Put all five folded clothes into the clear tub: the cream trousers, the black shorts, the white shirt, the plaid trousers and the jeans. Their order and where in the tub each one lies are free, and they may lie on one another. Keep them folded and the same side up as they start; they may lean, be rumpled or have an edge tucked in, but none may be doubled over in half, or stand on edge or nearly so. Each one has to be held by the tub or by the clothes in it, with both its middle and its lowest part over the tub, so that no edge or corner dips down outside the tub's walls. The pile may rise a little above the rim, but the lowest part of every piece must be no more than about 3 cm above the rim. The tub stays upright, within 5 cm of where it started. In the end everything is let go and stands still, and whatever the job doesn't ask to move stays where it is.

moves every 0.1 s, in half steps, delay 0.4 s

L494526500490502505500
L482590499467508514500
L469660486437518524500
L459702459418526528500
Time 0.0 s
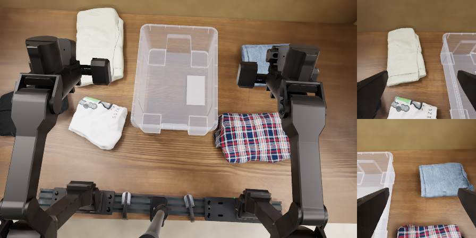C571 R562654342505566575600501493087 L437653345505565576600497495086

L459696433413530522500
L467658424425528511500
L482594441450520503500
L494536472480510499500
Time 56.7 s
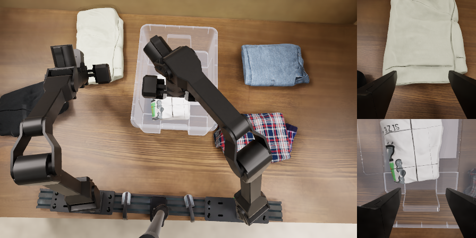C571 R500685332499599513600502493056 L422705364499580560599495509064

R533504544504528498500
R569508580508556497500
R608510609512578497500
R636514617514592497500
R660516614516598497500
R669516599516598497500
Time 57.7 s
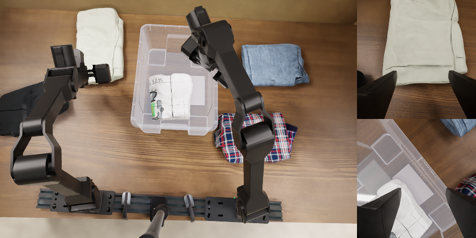C571 R532688360516597520568504427056 L422705364499580560599495509064

R506500502
hold
hold
hold
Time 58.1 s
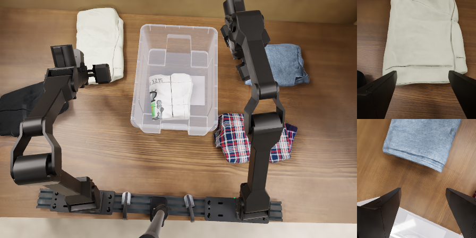C571 R555691369527595518532509406056 L422705364499580560599495509064

hold
R526528522504514498500
R576588555510542497500
R594604562514552497500
R556564532508530497500
R511512509502506498500
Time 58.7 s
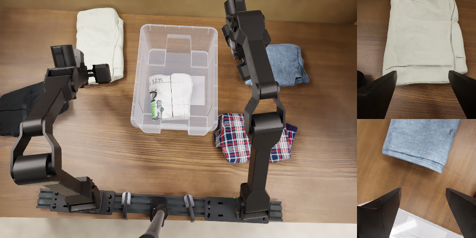C571 R556691370527595518531510405056 L422705364499580560599495509064

R496494502
hold
hold
hold
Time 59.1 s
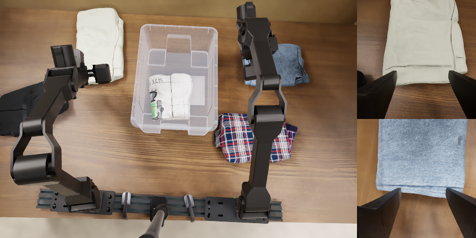C571 R568706378533593517508515401056 L422705364499580560599495509064

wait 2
R504512500
R510522501
R512528501
R512528501
R512528501498500500500
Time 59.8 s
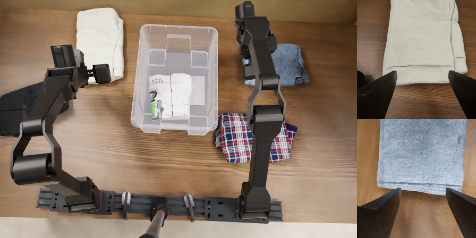C571 R568706378534593517508515401056 L422705364499580560599495509064

R512528501
R512528499
R510526499
R504516500
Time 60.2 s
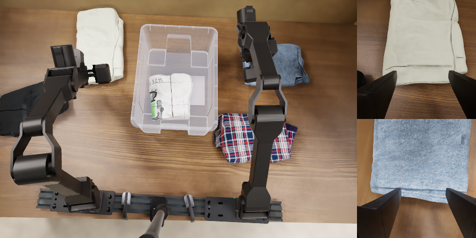C571 R571711378534593516508515401056 L422705364499580560599495509064

R504514502
R500518500
R502522500
R500522498
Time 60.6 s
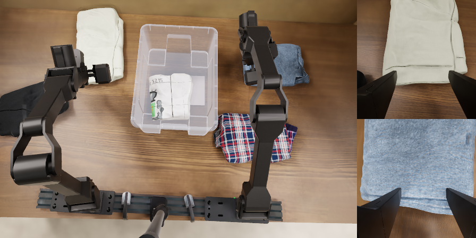C571 R573716378534593516508514401056 L422705364499580560599495509064

R502520498
R502520498498502502500
R502520498
R500518498
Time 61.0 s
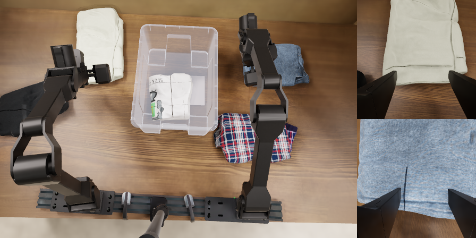C571 R573719378534593517508515401056 L422705364499580560599495509064

R502522496
R502524496
R502522496
R502526494
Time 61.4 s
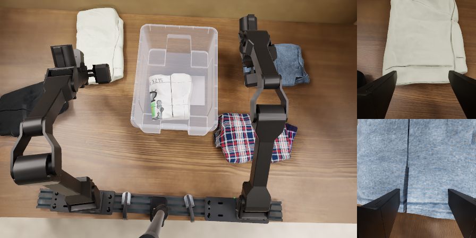C571 R573720378533593517508515401056 L422705364499580560599495509064

R502528494
R501530492
R501532492494500500500
R499536492494500500500
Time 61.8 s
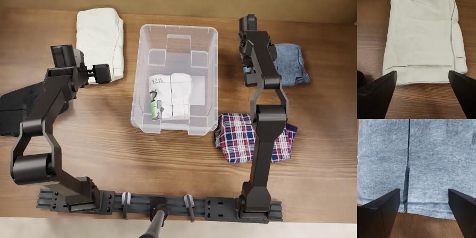C571 R574720379534592518508516402056 L422705364499580560599495509064

R502536494494500500500
R501536492494500500500
R499536492494500502500
R499534492494500502500
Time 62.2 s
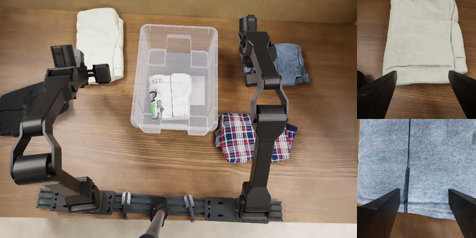C571 R574720379535592519508517402056 L422705364499580560599495509064

R499530492494500502500
R501526492494500502500
R501528492494500502500
R499526492494500500500
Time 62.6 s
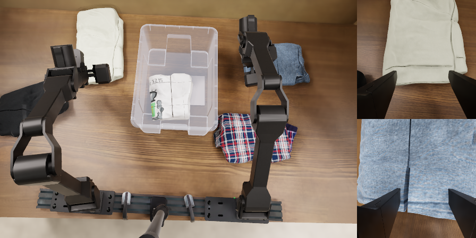C571 R574720379535591520508519402056 L422705364499580560599495509064

R499528490494500500500
R501526492494502502500
R499528492494500502500
R501526492494500502500
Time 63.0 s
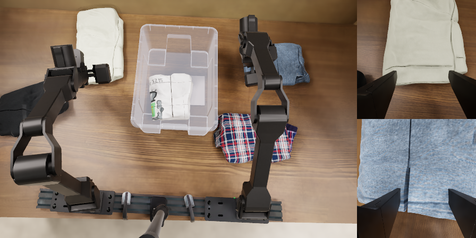C571 R574720379535591521509519402056 L422705364499580560599495509064

R499526490494500502500
R499526490494502500500
R499528490494500500500
R499526492494500502500
